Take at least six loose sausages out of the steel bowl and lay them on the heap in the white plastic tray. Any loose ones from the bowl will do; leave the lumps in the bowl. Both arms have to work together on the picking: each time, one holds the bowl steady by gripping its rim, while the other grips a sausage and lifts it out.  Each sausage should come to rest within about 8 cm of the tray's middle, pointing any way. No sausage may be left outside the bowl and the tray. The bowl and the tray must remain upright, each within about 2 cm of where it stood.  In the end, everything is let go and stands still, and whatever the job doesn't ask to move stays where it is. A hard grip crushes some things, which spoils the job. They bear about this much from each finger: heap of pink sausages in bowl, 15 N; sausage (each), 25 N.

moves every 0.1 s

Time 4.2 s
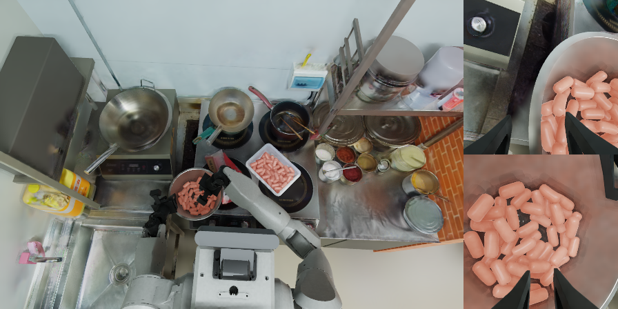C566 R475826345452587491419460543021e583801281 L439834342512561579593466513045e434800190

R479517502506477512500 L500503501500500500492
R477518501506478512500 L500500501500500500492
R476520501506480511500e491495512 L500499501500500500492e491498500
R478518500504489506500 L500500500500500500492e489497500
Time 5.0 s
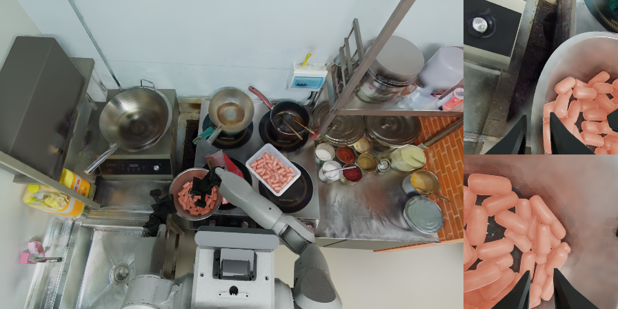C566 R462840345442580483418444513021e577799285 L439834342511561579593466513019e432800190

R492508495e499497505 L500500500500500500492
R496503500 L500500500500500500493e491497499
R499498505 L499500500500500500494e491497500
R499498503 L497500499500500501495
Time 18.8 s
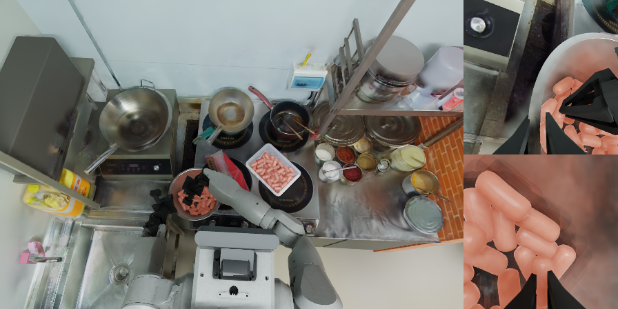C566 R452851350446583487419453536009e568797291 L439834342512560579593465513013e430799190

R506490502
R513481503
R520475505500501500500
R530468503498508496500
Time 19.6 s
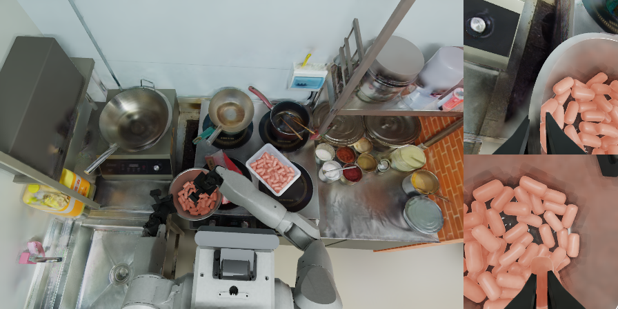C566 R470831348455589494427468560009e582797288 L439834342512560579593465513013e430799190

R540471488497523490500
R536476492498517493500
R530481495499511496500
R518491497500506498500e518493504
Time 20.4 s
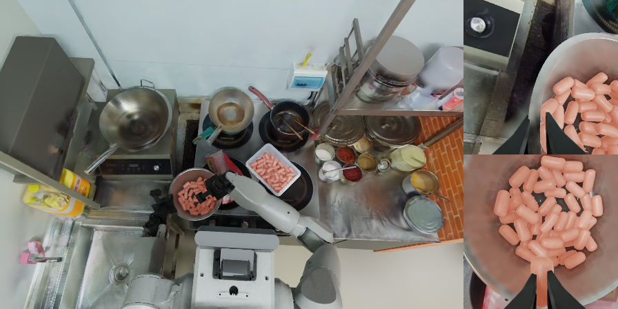C566 R486821343466594501443478579009e594795286 L439834342512560579593465513013e430799190

hold
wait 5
R513501507500500499500
R526502514499501499500
R546505525499503497500
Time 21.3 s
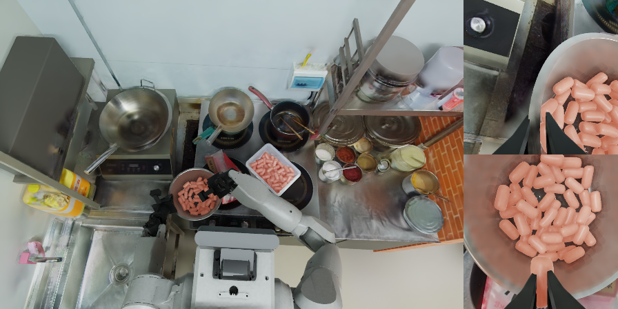C566 R491820346465594500443478579008e598793286 L439834342512560579593465513013e430799190

R561508532499504495500e542480505
R566511533499505494500e544476506
R568509537500506494500
R566509537499506494500
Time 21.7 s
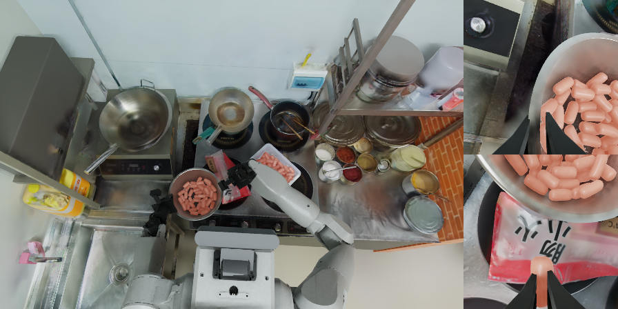C566 R515823358471596501447483583008e612786287 L439834342512560579593465513013e430799190

R564511532498506494500
R563511531498506495500
R563511530498505495500e528479501
R565512532499504495500e527478502
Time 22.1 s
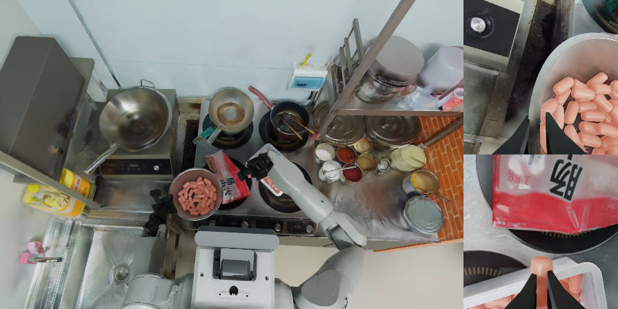C566 R538827368476597500452489587008e621780286 L439834342512560579593465513013e430799190

R566510536500504496500
R565512535500503497500
R563516531
R554523526
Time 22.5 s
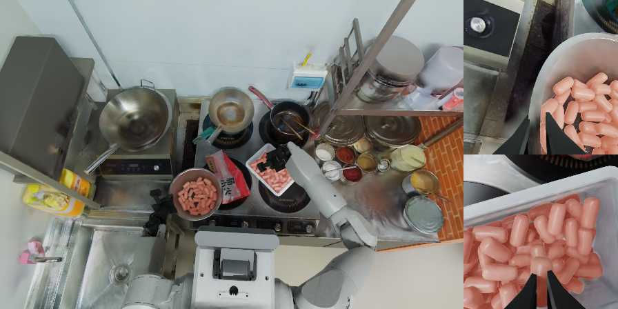C566 R562832380479598501453489588008e627775286 L439834342512560579593465513013e430799190

R546530521
R526526511
R510519502
R499509498
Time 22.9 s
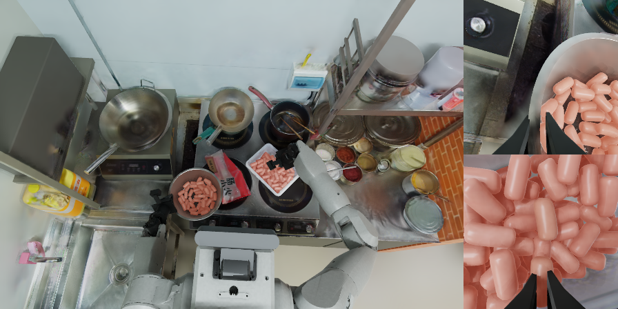C566 R571840385479598501455490589008e627775286 L439834342512560579593465513013e430799190

R498505498
R501503498
R502503499
R502503498
R502502498
R502502499
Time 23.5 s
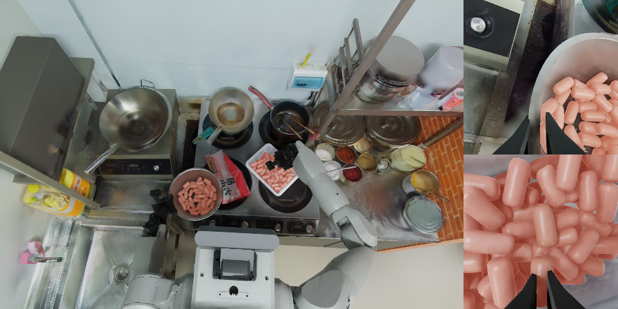C566 R570840385479598501454490588008e627775286 L439834342512560579593465513013e430799190

R502502499
hold
hold
R501500500500500500517
R500500500500500500517
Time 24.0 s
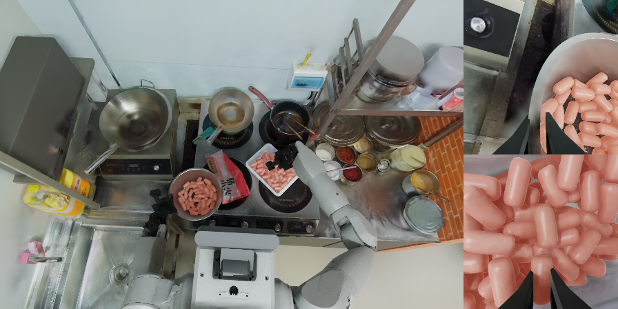C566 R571841385479598500454490588014e627775286 L439834342512560579593465513013e430799190

R500500500500500500511
hold
hold
hold
R495486498
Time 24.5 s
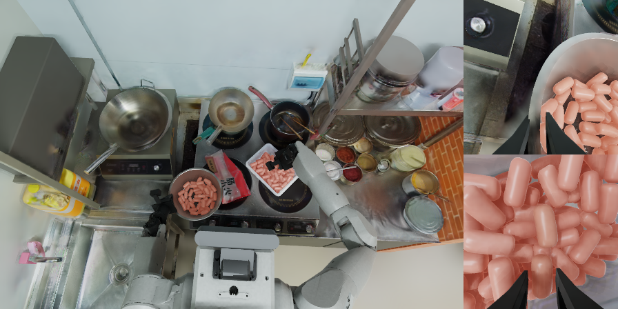C566 R570840384479598500454490588024e627775286 L439834342512560579593465513013e430799190

R490472496
R472460490
R457453487
R443458483501499504500
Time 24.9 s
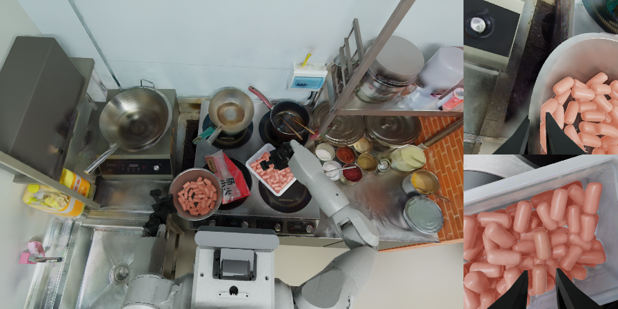C566 R560827380480598500455491589024e627774287 L439834342512560579593465513013e430799190

R435466481501498506500
R432476479500496509500
R430483476499495512500e482508508
R429490475498496514500e480511505
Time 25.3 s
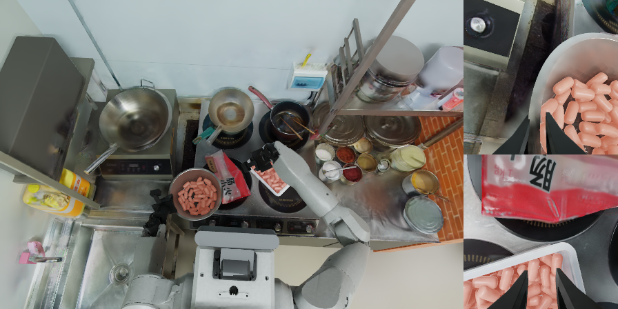C566 R537819374469595500453485587024e622777290 L439834342512560579593465513013e430799190

R432494476499496514500
R431498477499495515500
R429504473499495516500
R429510473499495516500
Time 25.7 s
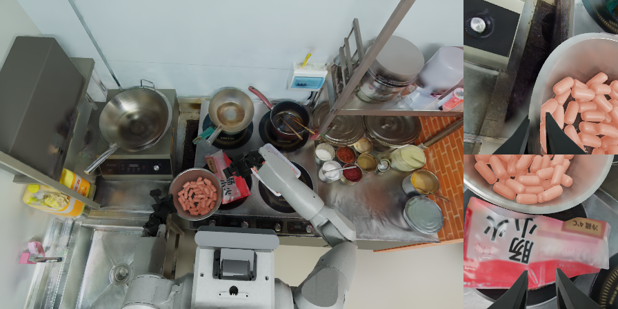C566 R507818366449586498452474584024e610785290 L439834342512560579593465513013e430799190

R431514473498495516500
R432518473498495515495
R434522475499496514495
R439525477499497512492
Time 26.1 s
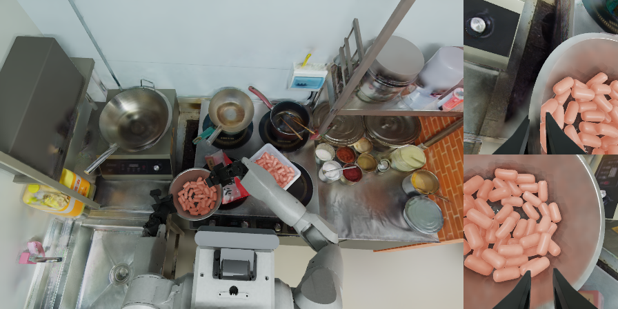C566 R484824359435575495453465581019e598793287 L439834342512560579593465513013e430799190

R442526479499497510495
R453525484500498507500
R461522488500499504500e468512491
R472518493e474509494
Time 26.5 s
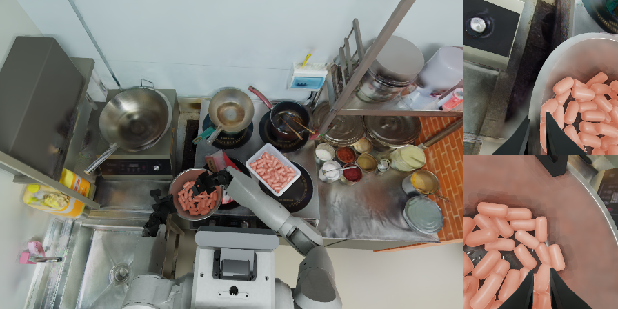C566 R464836352428569493454460580015e584799283 L439834342512560579593465513013e430799190

R478516496
R483511498
R486509500
R490506500
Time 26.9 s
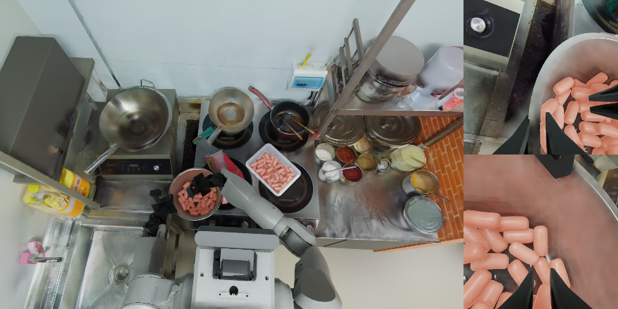C566 R458842351427568493455460580015e578801282 L439834342512560579593465513013e430799190

R492504499
R495500500
R498499501
R499499501
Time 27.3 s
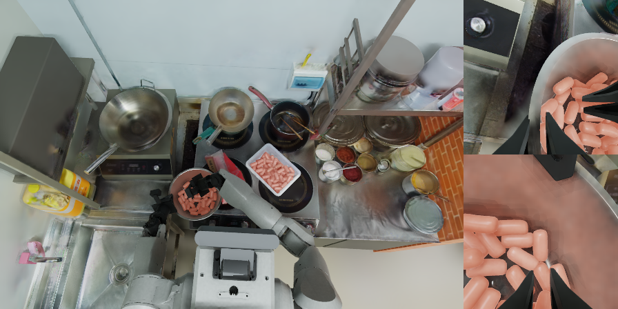C566 R456842351427568493455460580015e576801282 L439834342512560579593465513013e430799190

hold
R499499501
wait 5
R493506499500500499500
R487512498500499497500
R482515496
R480513497
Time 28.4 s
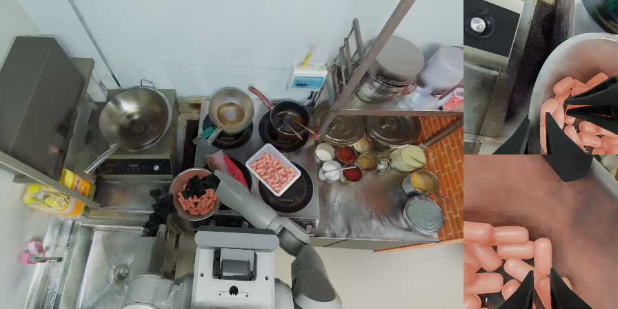C566 R451847350429570492453461579015e572801283 L439834342512560579593465513013e430799190

R484512499
R487512498
R491508499
R493505500
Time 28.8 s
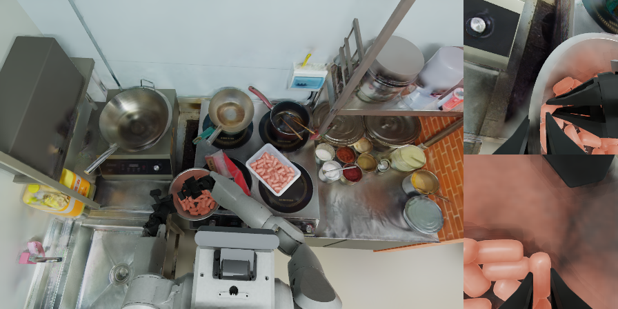C566 R447851350429570491453462580015e568801283 L439834342512560579593465513013e430799190

R496503500500500500495
R498502500500500500495
R499501500500501500495
hold
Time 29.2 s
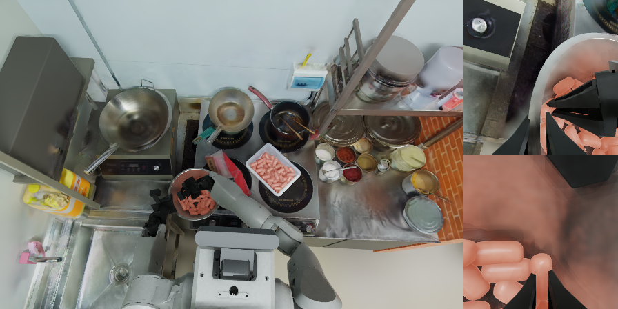C566 R447852350429570491453462579010e567801284 L439834342512560579593465513013e430799190

hold
hold
R503496502
R508492502
R519483503
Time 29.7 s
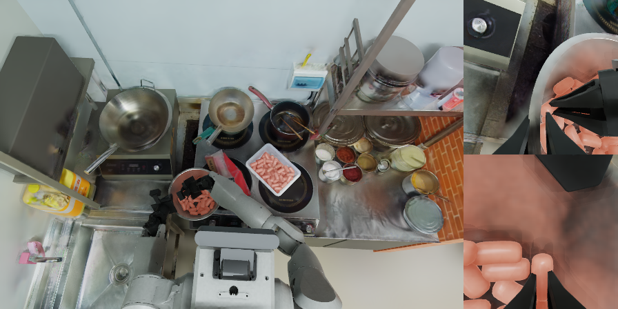C566 R447851350429570492453462580009e567801284 L439834342512560579593465513013e430799190

R529475502
R541470500501500493500
R547469496502501486500
R548466493504500482500
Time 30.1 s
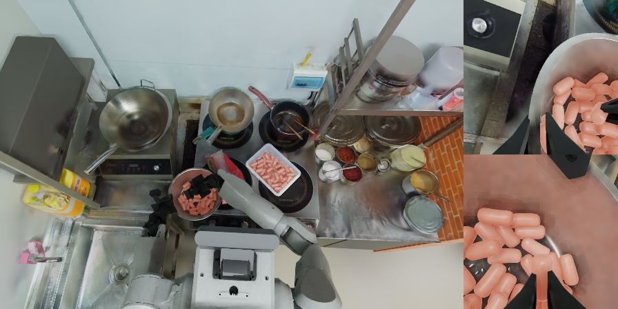C566 R462838348438578494450467580009e581799285 L439834342512560579593465513013e430799190

R547463495506500481500
R547463495506501481500
R547463494505501482500
R542471495504501487500
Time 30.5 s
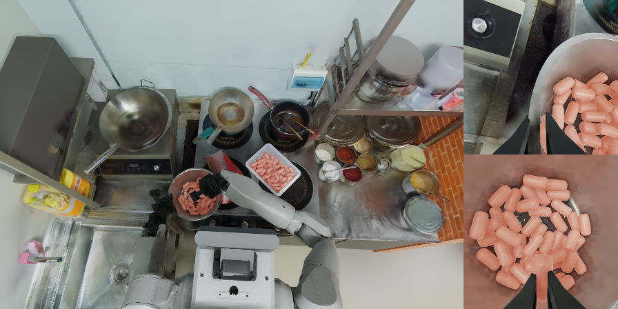C566 R479824344460592499443476579009e593792291 L439834342512560579593465513013e430799190

R535477497503500491500
R521489498501500495500
R510498497
R503501498
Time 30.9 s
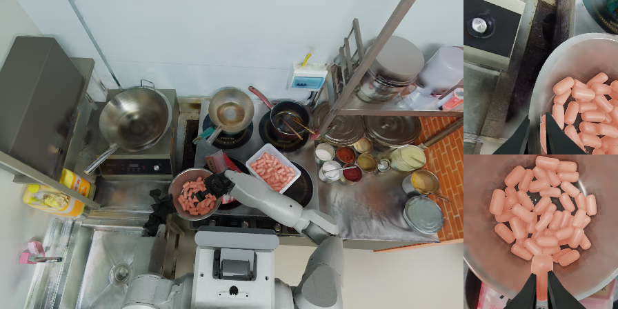C566 R486820344465594502442477578009e599789293 L439834342512560579593465513013e430799190

R502501498
R502501498
R502500498
hold
R514502508500501499500
R527503517
R547505530501504497500
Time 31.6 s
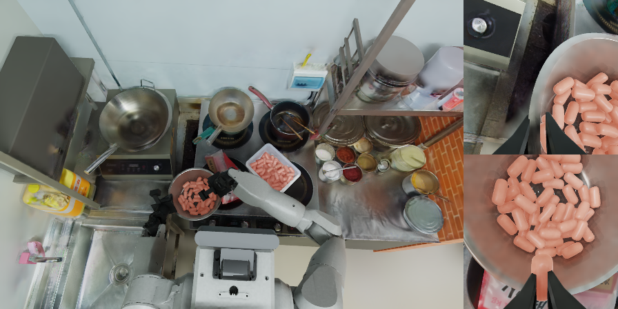C566 R492821347466594502443478579009e602788292 L439834342512560579593465513013e430799190

R560507539502506496500
R565510541503507495500
R564510541503508494500
R562510541503507495500
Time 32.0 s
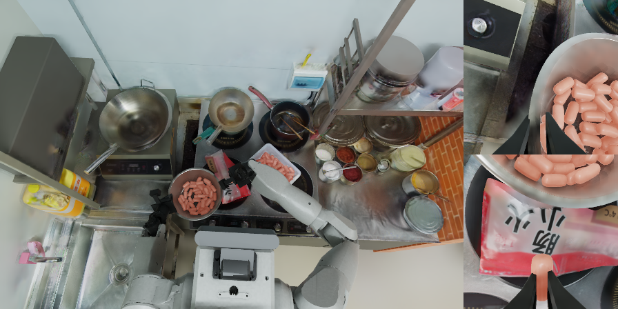C566 R513824359472596507448479583009e613783289 L439834342512560579593465513013e430799190

R562509542504507495500
R563510541504507496500
R563511540503506496500
R562513540501504498500
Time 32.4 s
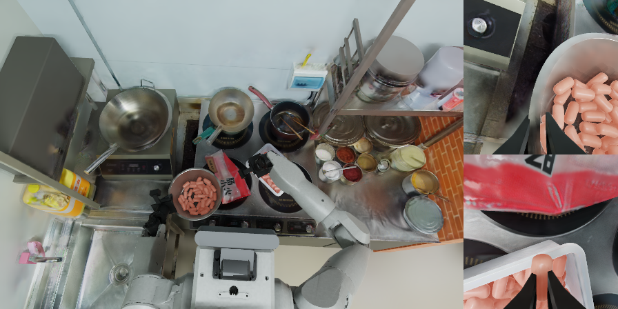C566 R540829376479597513454478586009e623778287 L439834342512560579593465513013e430799190

R561515540
R554522536
R547528530
R525524516
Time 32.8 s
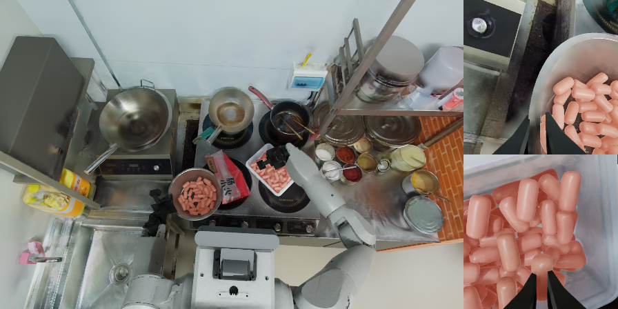C566 R562838389480597514456478587009e626776287 L439834342512560579593465513013e430799190

R507518504
R496508499
R495503499
R497500500
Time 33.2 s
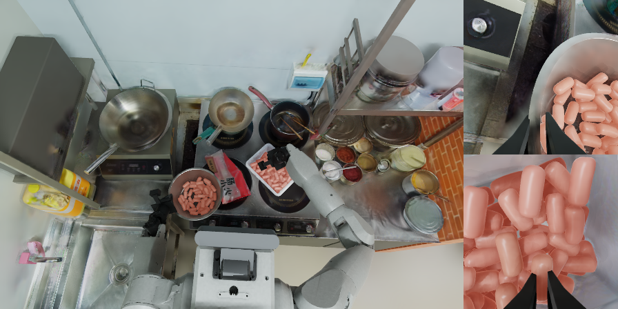C566 R562842389480597514456478587009e625776287 L439834342512560579593465513013e430799190

hold
hold
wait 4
R500500500501500499517
R500500500501500499517
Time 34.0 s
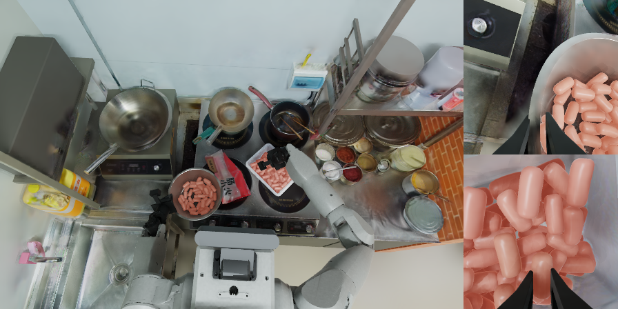C566 R562842389480597514456478587019e625776287 L439834342512560579593465513013e430799190

R501499501500500500510
R501500500
hold
hold
R492487495
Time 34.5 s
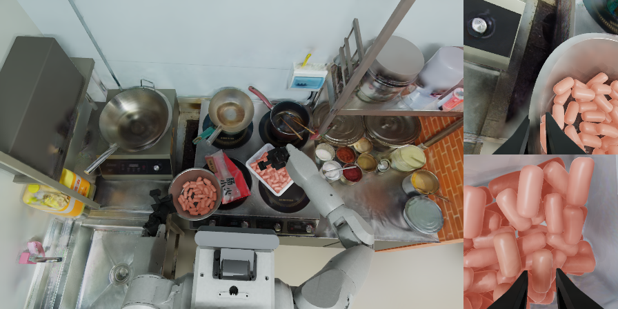C566 R561841389480597514456478587025e625776287 L439834342512560579593465513013e430799190

R484475491
R463467482
R449464478
R439469474501492500500
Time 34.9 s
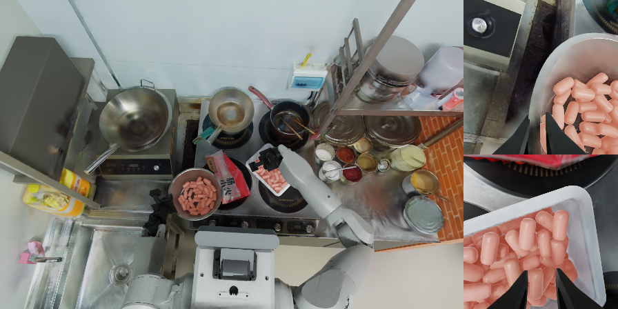C566 R547830382480597514455479587025e624776288 L439834342512560579593465513013e430799190

R432475472502484501500
R430482471502478501500
R432485472502475501500
R432489473503471502500
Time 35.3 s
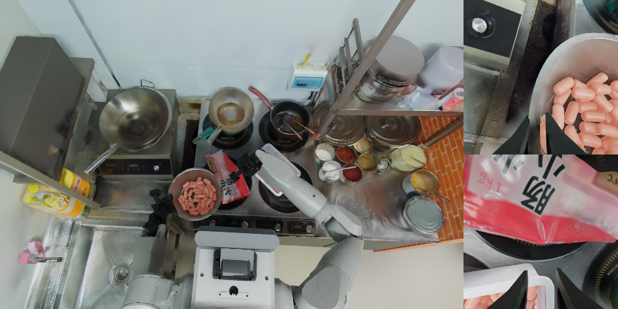C566 R524825372477597509435477572025e616778294 L439834342512560579593465513013e430799190

R430491472503469503500
R430496472504469503500
R430499473504469504500
R430504473504470504495
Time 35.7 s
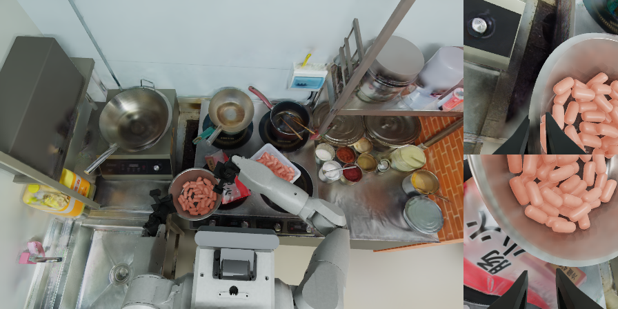C566 R493824360469595501409471530024e601780301 L439834342512560579593465513013e430799190

R433509474505472504495
R435514475505476504490
R439516475503479504494e455511502
R450520481502486503500e460512498
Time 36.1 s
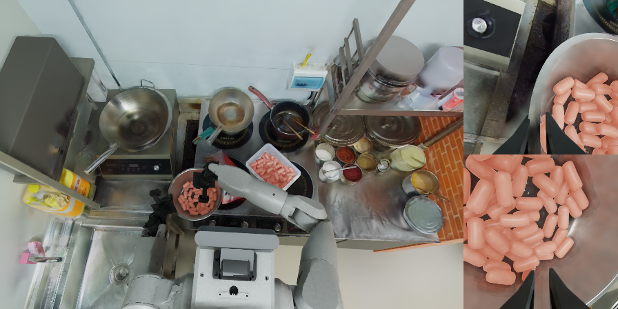C566 R469830352465594496406465498013e586783305 L439834342512560579593465513013e430799190

R458522484501493502500
R475524488500497500500
R487524494
R494520499
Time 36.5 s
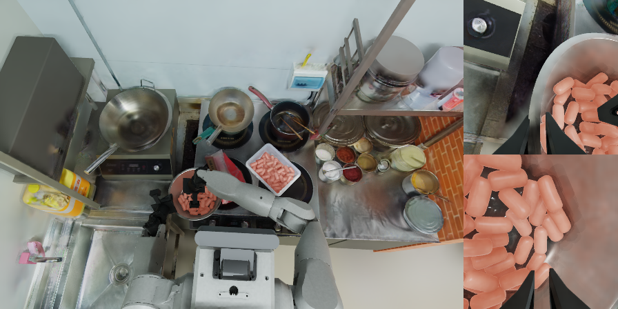C566 R459839348465593495407464493013e576786304 L439834342512560579593465513013e430799190

R496517501
R496511499
R495508497
R497505498
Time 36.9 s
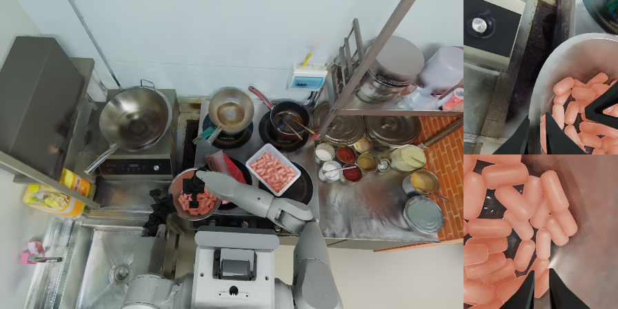C566 R458842348465593495407464494013e575787303 L439834342512560579593465513013e430799190

R499503499
hold
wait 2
R496508499
R492516499501500500500
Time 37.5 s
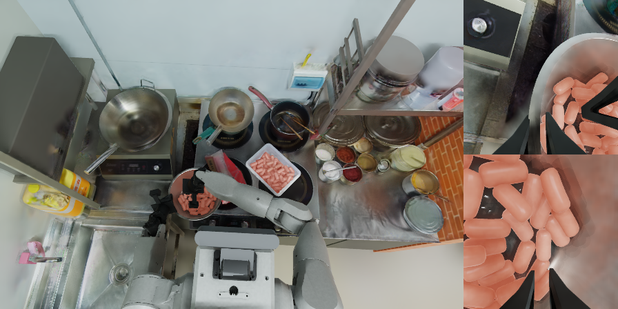C566 R457843349464593496407464494013e574787303 L439834342512560579593465513013e430799190

R490522497
R490523495
R491520497
R493517499
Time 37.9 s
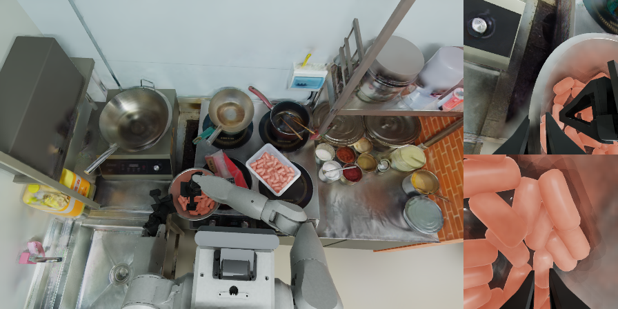C566 R453853348464593496407464494013e569789302 L439834342512560579593465513013e430799190

R495511499
R497508499
R500507499500500500495
R501505499500500500495
